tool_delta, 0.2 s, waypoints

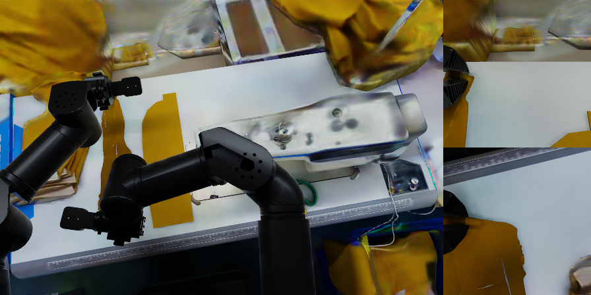R -264 939 62, -22 97 3, 10 0 100, 9. L -344 940 468, -8 88 47, 13 47 -87, 10. Camera 955, 0 96 29, 100 0 0

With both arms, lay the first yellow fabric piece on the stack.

R496498502501499499491 L499503500499500500490
